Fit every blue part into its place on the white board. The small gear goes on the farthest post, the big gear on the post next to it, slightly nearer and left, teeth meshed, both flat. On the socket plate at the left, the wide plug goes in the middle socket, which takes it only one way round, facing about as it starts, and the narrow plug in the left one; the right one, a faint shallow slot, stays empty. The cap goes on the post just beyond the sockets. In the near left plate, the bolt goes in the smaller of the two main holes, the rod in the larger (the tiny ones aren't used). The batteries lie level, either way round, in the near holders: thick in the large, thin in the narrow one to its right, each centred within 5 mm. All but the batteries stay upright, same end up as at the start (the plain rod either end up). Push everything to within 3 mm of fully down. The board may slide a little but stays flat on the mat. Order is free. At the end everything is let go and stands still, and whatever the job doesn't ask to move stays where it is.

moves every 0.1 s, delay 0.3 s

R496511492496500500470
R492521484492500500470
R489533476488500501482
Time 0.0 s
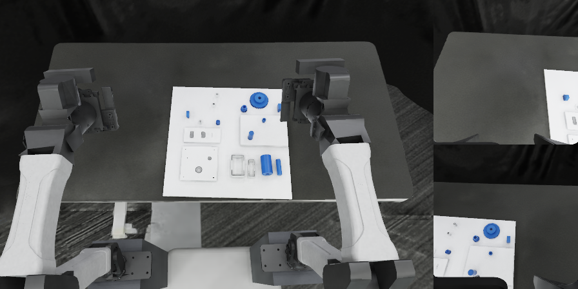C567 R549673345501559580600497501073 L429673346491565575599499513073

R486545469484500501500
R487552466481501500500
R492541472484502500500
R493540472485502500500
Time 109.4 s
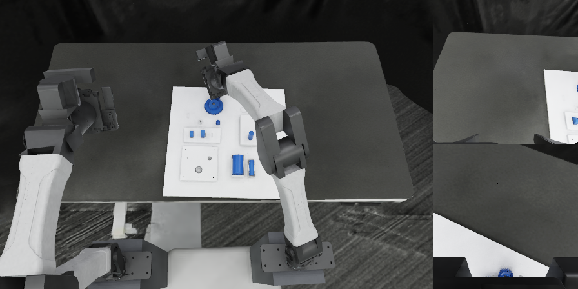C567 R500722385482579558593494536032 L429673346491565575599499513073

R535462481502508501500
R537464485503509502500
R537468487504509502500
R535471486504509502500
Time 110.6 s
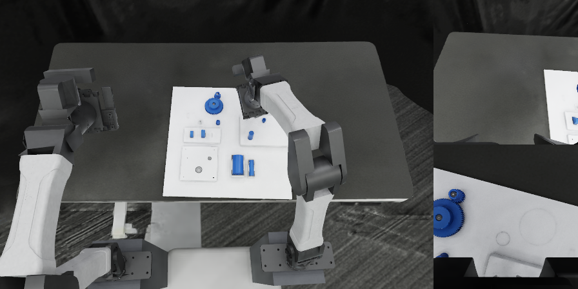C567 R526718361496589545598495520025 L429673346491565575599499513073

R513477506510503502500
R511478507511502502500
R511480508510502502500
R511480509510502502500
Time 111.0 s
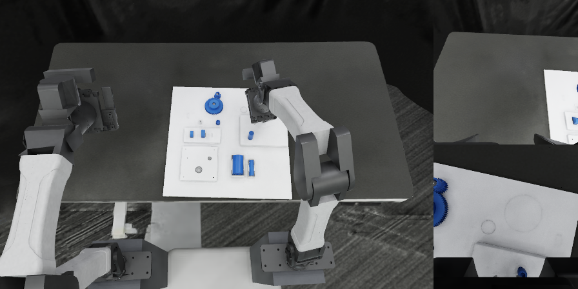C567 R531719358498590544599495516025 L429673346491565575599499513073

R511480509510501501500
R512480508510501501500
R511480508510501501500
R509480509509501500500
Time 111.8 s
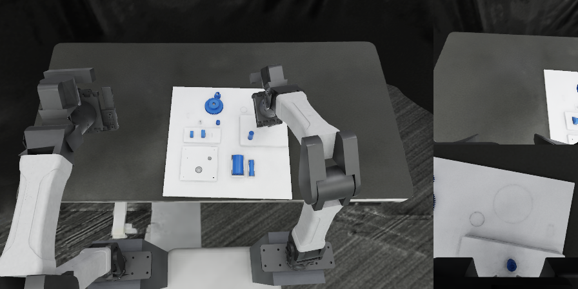C567 R535720356498590544599496514025 L429673346491565575599499513073

R503478512509500501500
R503484509507500500500
R502494504
hold
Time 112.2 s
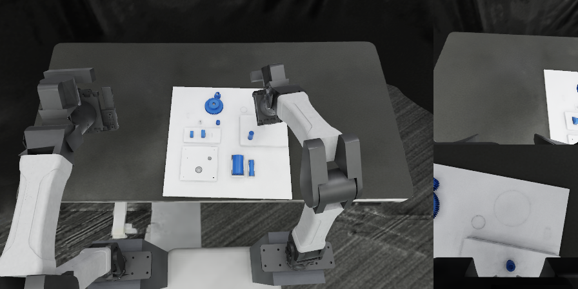C567 R536717357497588548599496514025 L429673346491565575599499513073

R500502498
R500502498
R500502498
R500502498
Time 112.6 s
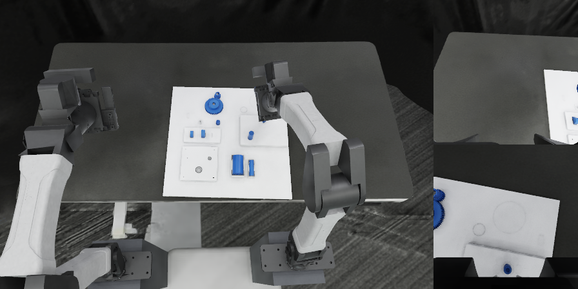C567 R536714359497585553599495514025 L429673346491565575599499513073

R500502498
R500502498
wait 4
R501505501498500500500
R501510502
R500513503497500500500
R500515504496500499500
R500515505496500499500
R499513507
R499509509
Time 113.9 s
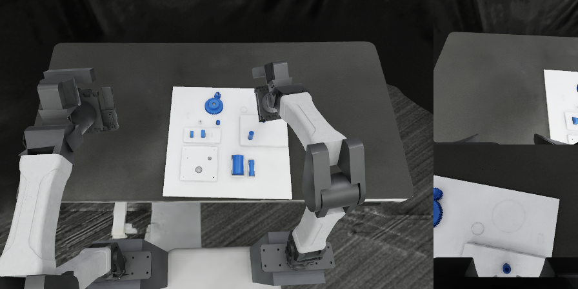C567 R536716359497586552599495514025 L429673346491565575599499513073

R498508511499500500500
R498506511
R498504511
R499502508
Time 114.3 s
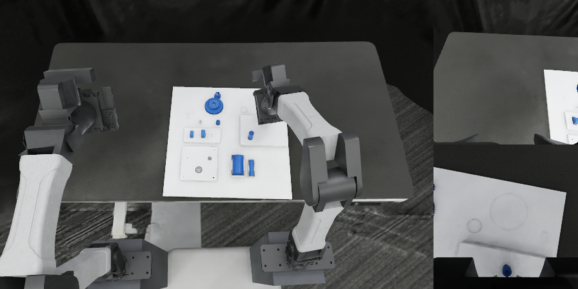C567 R537720358498588548599494514025 L429673346491565575599499513073

R499501508
R499501508
R499501508
R499501507
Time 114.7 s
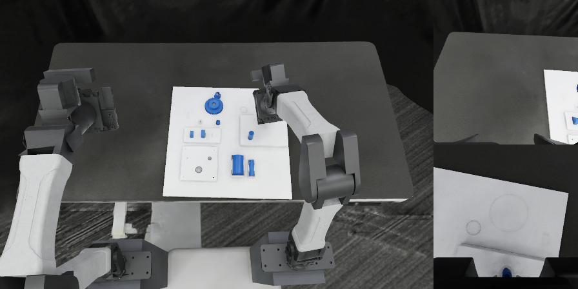C567 R536721359498588547599494514025 L429673346491565575599499513073

R500501504
R500501502
hold
hold
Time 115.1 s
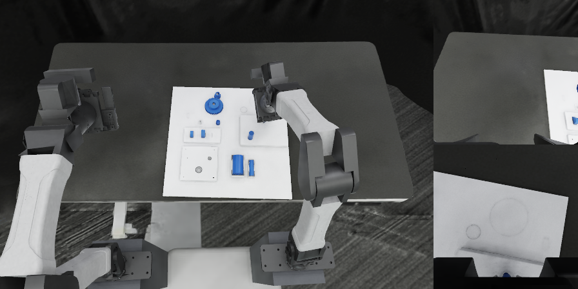C567 R536721361498588548599494514025 L429673346491565575599499513073

R500500501500500500475
R500500501500500500475
R500500500500500500487
R500500500500500500491
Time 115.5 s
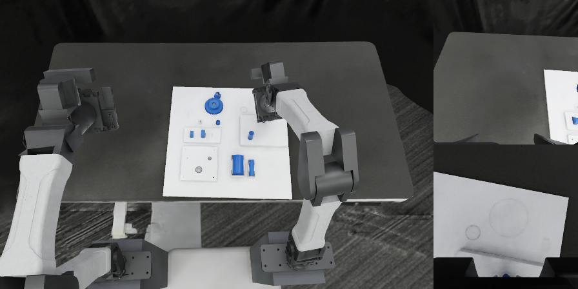C567 R536721361498588548599494514019 L429673346491565575599499513073

R500500500500500500491
R500500500500500500491
R500483500
R500466499
R497456497500497500491
R495452494500493500491
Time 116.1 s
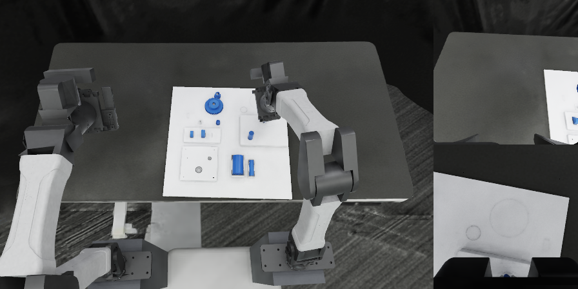C567 R536721361498588548599495514010 L429673346491565575599499513073

R482453479499488499491
R469455464497484499491
R460467455496483499491
R456478454496483500491
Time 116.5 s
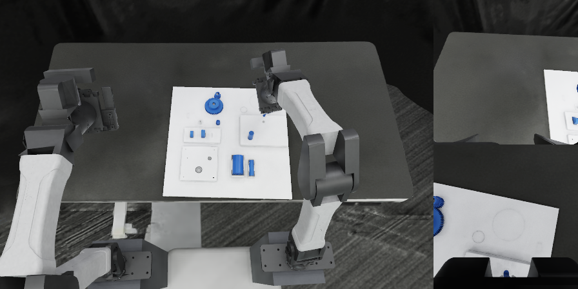C567 R536711364497587549599494516010 L429673346491565575599499513073

R462488457496486500491
R467498459496487500491
R468505457496488500491
R468507458496488500491
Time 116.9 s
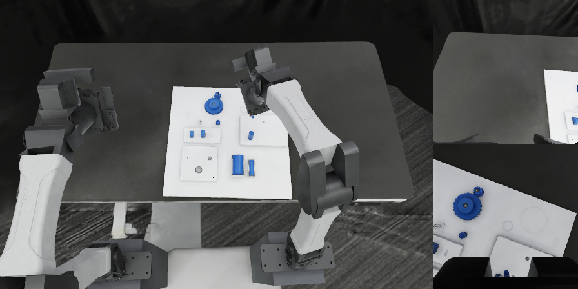C567 R524702355491588547594493532010 L429673346491565575599499513073

R467508461497488500491
R466508465499488501491
R467509467500489501491
R469510471500490502491
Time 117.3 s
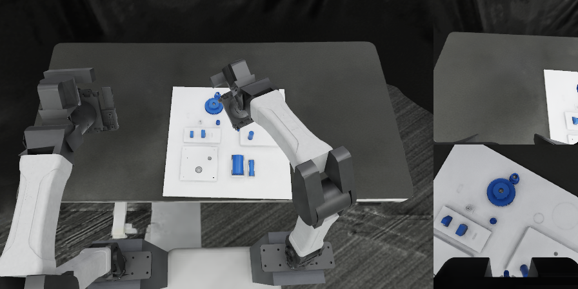C567 R514704344486590542589493545010 L429673346491565575599499513073

R473509476501492502491
R478509481501494503491
R483509483500496502491
R486508484500497502491
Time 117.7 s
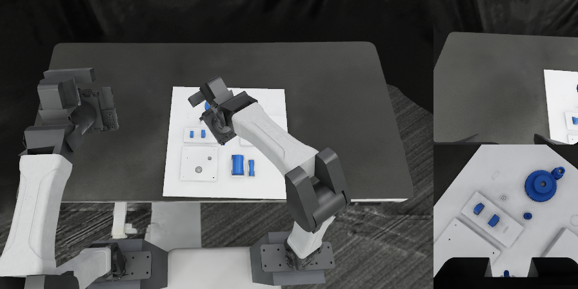C567 R504709335481591537581493558010 L429673346491565575599499513073

R489508486
R492510488
R494510489
R495510490
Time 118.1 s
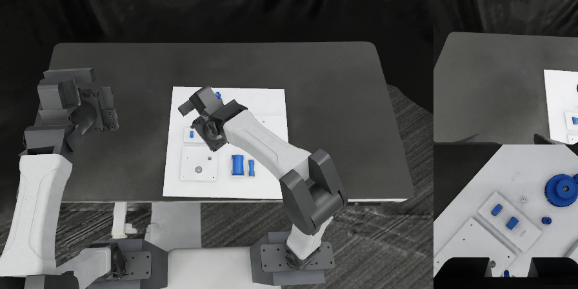C567 R499711331478590537578493562009 L429673346491565575599499513073

R495511489
R496513489
R497511490
R499509491
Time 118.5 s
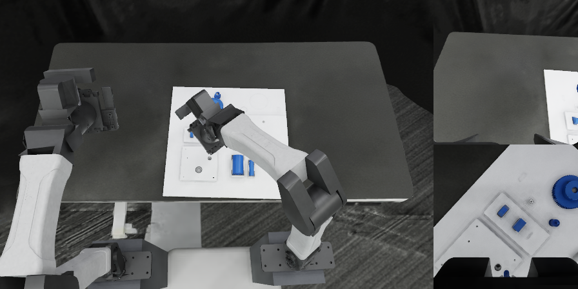C567 R497713330477590538578494563009 L429673346491565575599499513073

R500508492
R501508491
R502508491
R502508491
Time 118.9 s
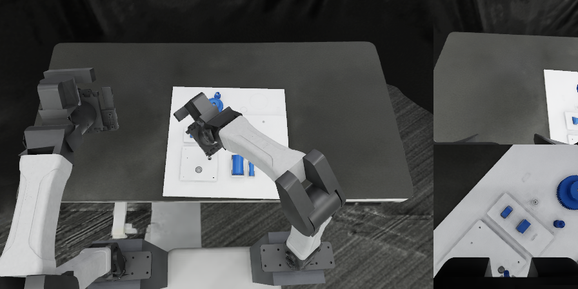C567 R496714330476589538578494563009 L429673346491565575599499513073

R502506492
R500502496
hold
hold
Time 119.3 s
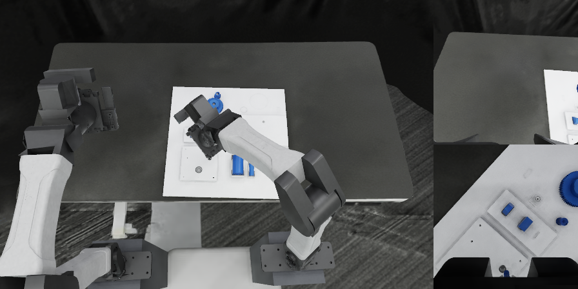C567 R496716328477590537578494563009 L429673346491565575599499513073

hold
R498501499
R497502498500499500491
R497504498499499499491
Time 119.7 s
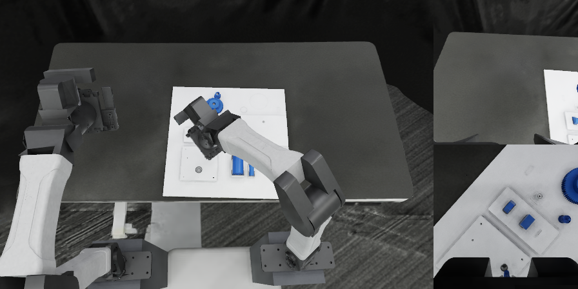C567 R496716327477590537578494562009 L429673346491565575599499513073

R498506499
R499507500
R499507501498500499491
R499506501
R499506501
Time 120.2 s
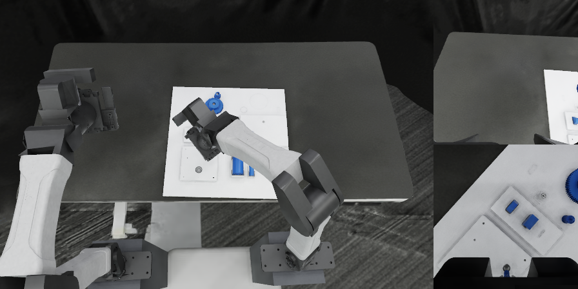C567 R495717327478591536578494563009 L429673346491565575599499513073

R498503502
R498502502
R498502502
R498501502
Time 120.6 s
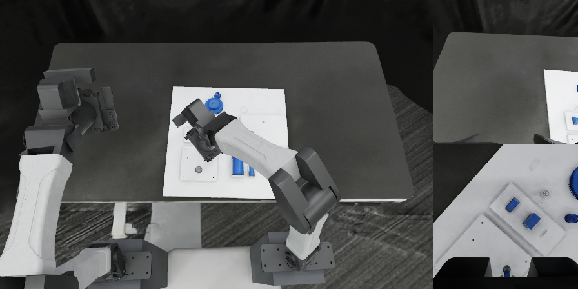C567 R495719327479591535578494563009 L429673346491565575599499513073

R498501502
R498501502
R498501502
R498501502
R499501502
hold
R499499503
R499498505501501501491
R499498505
R499496504
R499494503
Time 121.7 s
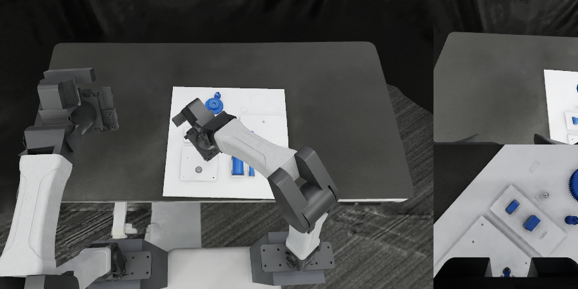C567 R495719327478591535578494563009 L429673346491565575599499513073

R499494504
R499495504501500501491
R499495503
R499495503
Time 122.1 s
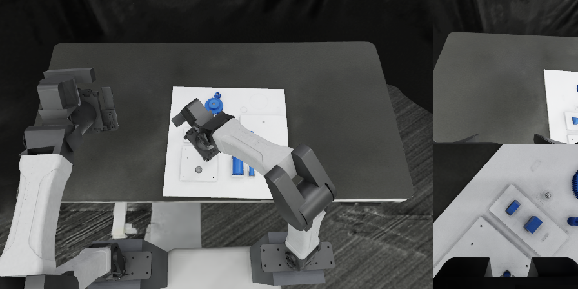C567 R494720327479592534578494563009 L429673346491565575599499513073

R499493504
R499492504
R499492503
R499492503
R499492503
R499493503
R499493503
R499494503
R499494503
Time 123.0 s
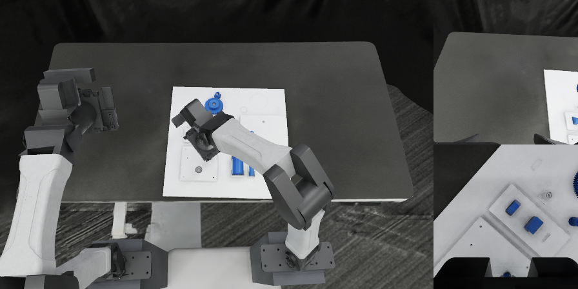C567 R494721328479592534578494563009 L429673346491565575599499513073

R499495503
R499495502
R499495502
R499496502
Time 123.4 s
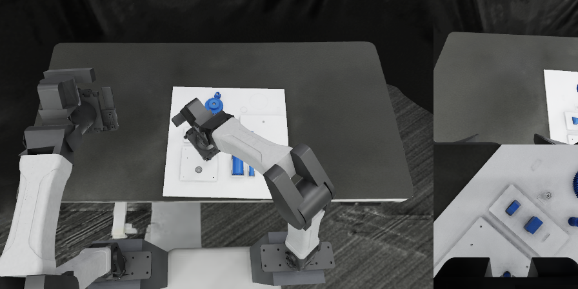C567 R494720328479592533578495563009 L429673346491565575599499513073

R499497502
R499498502
R499500502
R499500502
R499500502
R499500502
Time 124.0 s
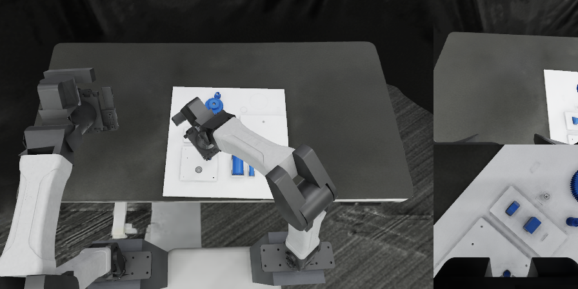C567 R494719328478592534578495563009 L429673346491565575599499513073

R499500502
hold
R499500502
hold
R499500502
R500502501500500499491
R501505499499500499491
R500507499
R500509499498500498491
R500509499
R501509500
R501509500
R501509499
R500509499
R501509499
R501509499
R501508499
R501507500
R500506500
R500503500
hold
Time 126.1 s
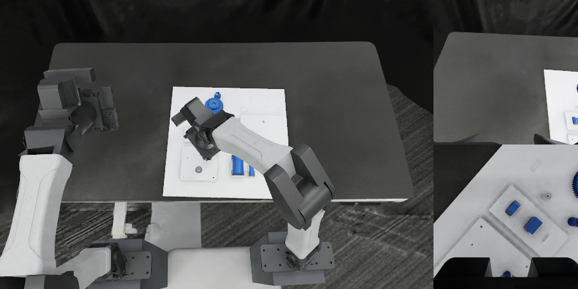C567 R494720328479592533578495563009 L429673346491565575599499513073

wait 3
R500500500500500500519
R500500500500500500519
R500499500500500500518
R503498494
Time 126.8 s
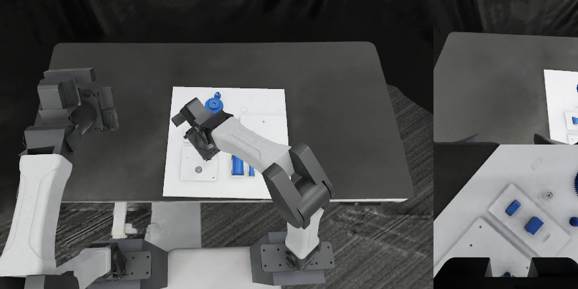C567 R494721328480592533578495563010 L429673346491565575599499513073

R506486491496500498500
R506475489496499498500
R507467488495499498500
R510465485494499497500
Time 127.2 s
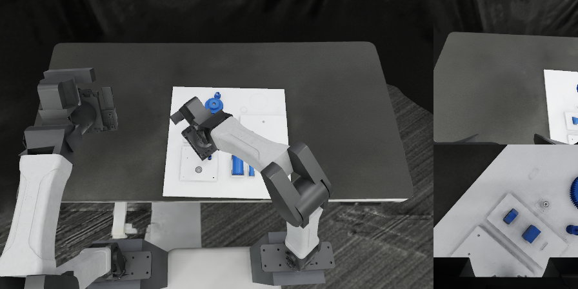C567 R493721330478591536578494562028 L429673346491565575599499513073

R514475481493499496500
R515483479493499496500
R516490478493499496500
R515491480494499497500
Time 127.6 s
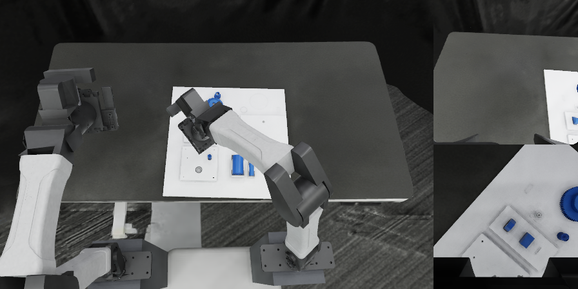C567 R491714333477590538578494562028 L429673346491565575599499513073

R513490482495499498500
R512490483495499498500
R511492484495499498500
R509497486495500498500
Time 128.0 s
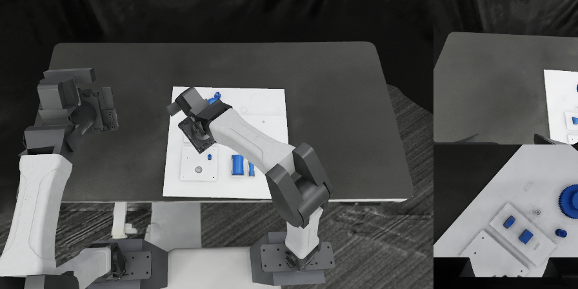C567 R492713332478591536578494562028 L429673346491565575599499513073

R507502489496500498500
R504505492497500498500
R502504495
R500502498
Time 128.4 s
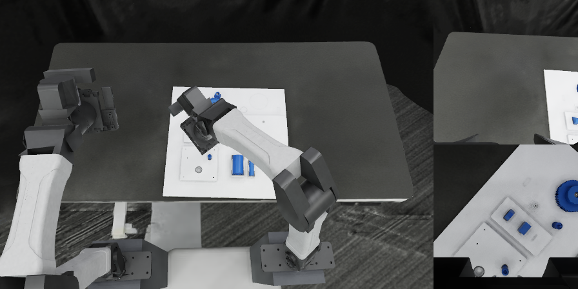C567 R494709330479591535578494562028 L429673346491565575599499513073

hold
hold
hold
hold
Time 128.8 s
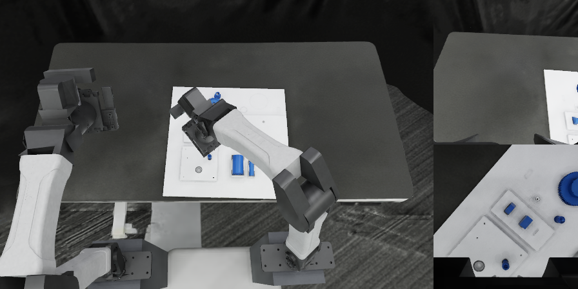C567 R495710328481592533578494563028 L429673346491565575599499513073

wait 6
R512496504503505502500
R526491507506509503500
R538487510508513505500
R542483516511516506500
R534485518511514506500
R534490519511514506500
R535494520511514506500
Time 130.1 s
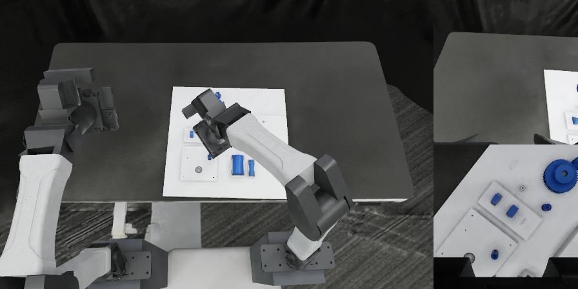C567 R503709328481591537583494556028 L429673346491565575599499513073

R535496519510514505500
R530497520510512505500
R523498520510510504500
R519501518509509504500
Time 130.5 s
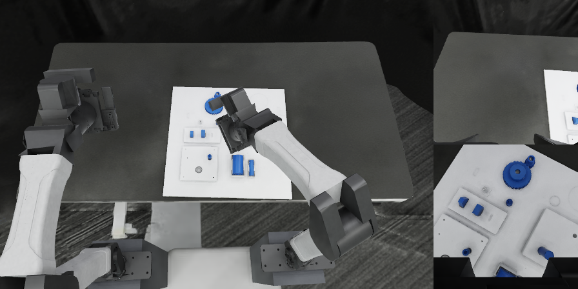C567 R515707332483586548591495542028 L429673346491565575599499513073

R516501516507508503500
R510498513506505502500
R505499512505503502500
R503501511504501501500
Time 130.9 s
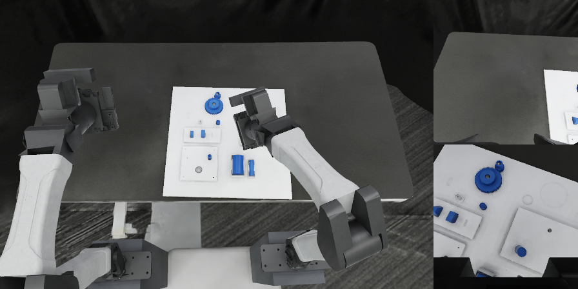C567 R523708336486581556595495531028 L429673346491565575599499513073

R504504509
R504506509
R504508508
R504510508
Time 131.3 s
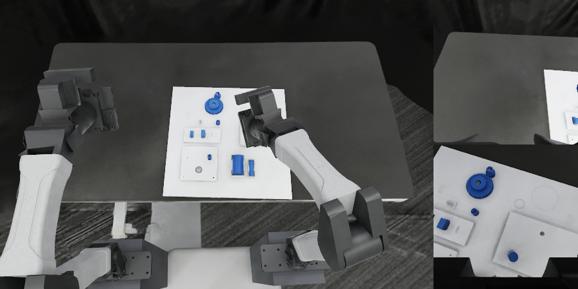C567 R525709339486579560596496528028 L429673346491565575599499513073

R504511507
R503511504
R502509502
R501508501
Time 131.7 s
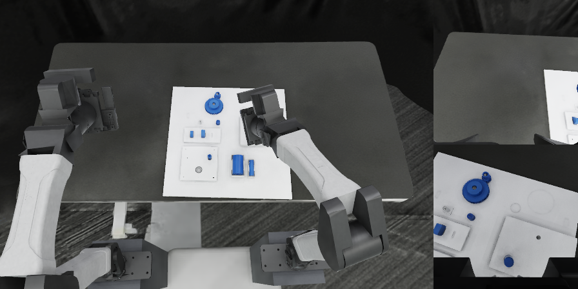C567 R526709341487577562596496526028 L429673346491565575599499513073

R501507501
R501507501
R502506500
R502504500
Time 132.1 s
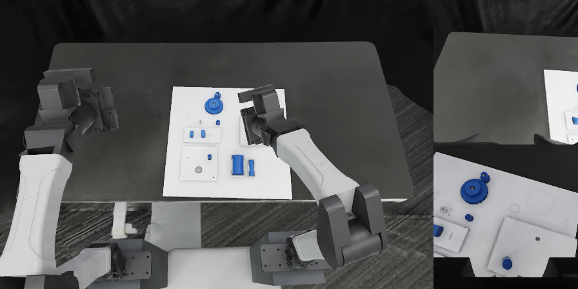C567 R526710342486577562596496526028 L429673346491565575599499513073

hold
hold
hold
hold
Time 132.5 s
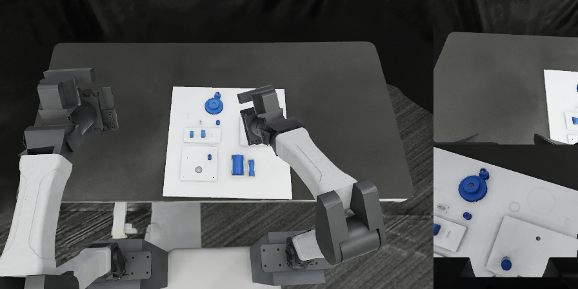C567 R526712342487578561596495527028 L429673346491565575599499513073

R498509504497501499500
R497515507495500499500
R497517509495500498500
R496509511497500499500
R495499514
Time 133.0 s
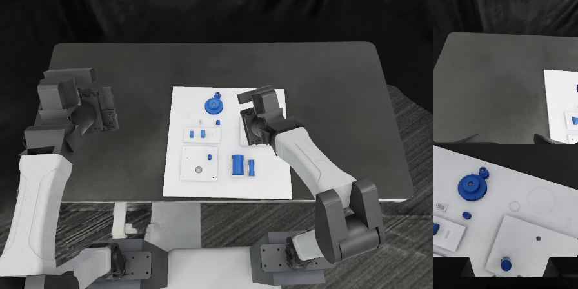C567 R526714342487579559596495528028 L429673346491565575599499513073

R495496516502500500500
R495496514
R495497513501500500500
R496498512
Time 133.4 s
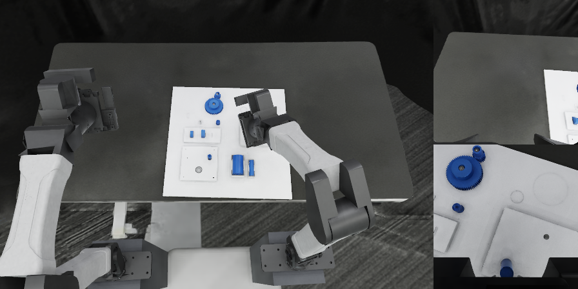C567 R526720342489584553596495528028 L429673346491565575599499513073

R495498513501500500500
R496496511
R496496511
R496496511
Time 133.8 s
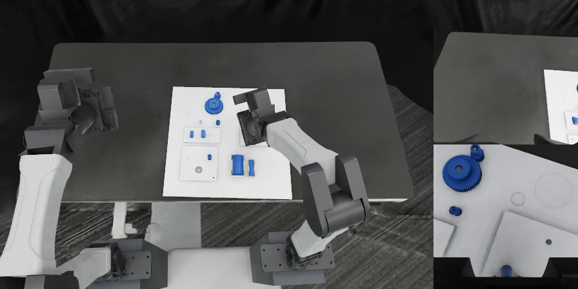C567 R526722344489585552596495528028 L429673346491565575599499513073

R496496511
R496496511
R496496511
R496496511
R496496511
R496496511
R496496511
R496496511
R498488506501500500500
R500480500
R501473498505501502500
R502469495509501503500
R502467494511501504500
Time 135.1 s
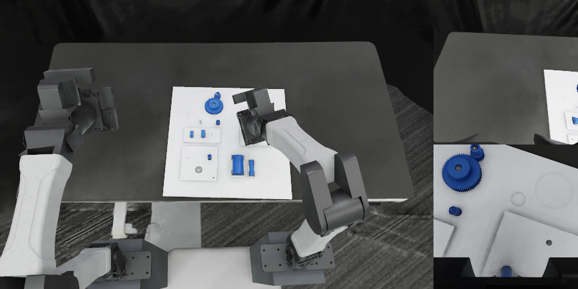C567 R526722344490585551596495529028 L429673346491565575599499513073

R502472494511501504500
R500481499507501503500
R499488501505501502500
R499491503503501501500
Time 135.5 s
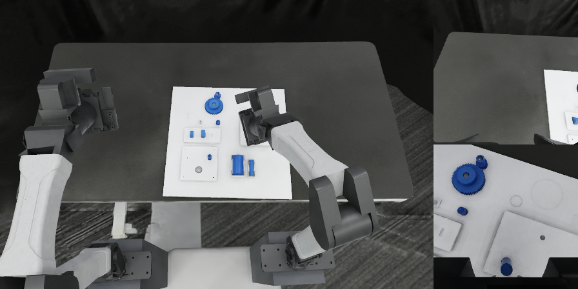C567 R526716342488582556596495528028 L429673346491565575599499513073

R499491502503501501500
R499492502503501501500
R499491502503501501500
R499492502503501501500
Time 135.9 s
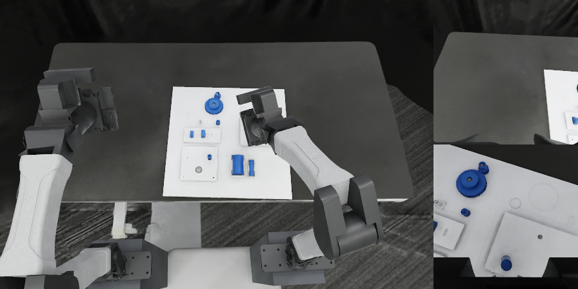C567 R527714341487580559596495528028 L429673346491565575599499513073

R499493501
R500496501
hold
hold
hold
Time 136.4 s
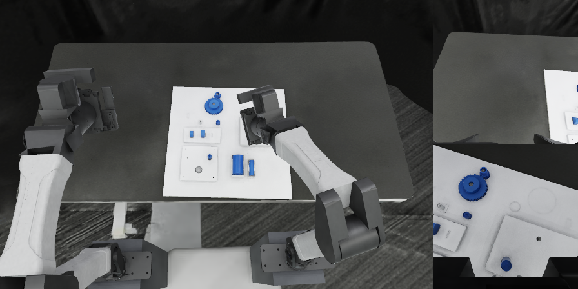C567 R526712342486578561596495528028 L429673346491565575599499513073

hold
R499509503497500499500
R498515505495500498500
R497520508494500498500
R497519510494500498500
R496512512497500499500
R495506513498500499500
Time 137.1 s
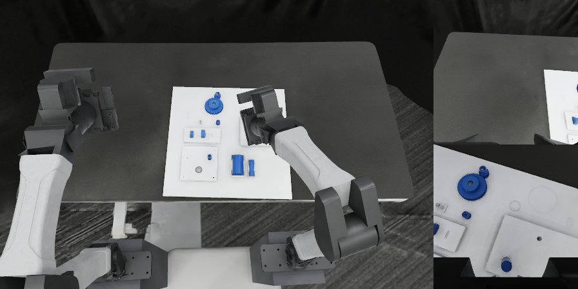C567 R526714342487580559596495528028 L429673346491565575599499513073

R496504512
R496505511
R497507509498500499500
R497508510
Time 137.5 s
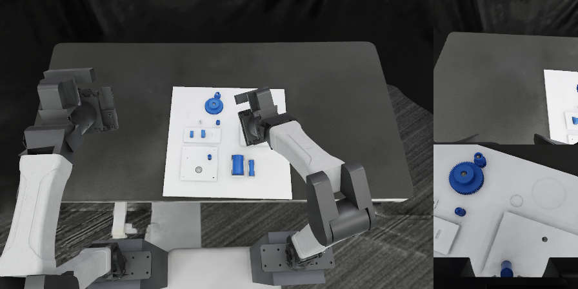C567 R526719343488583555596495528028 L429673346491565575599499513073

R497506510
R498503508
R498501508
R498500508
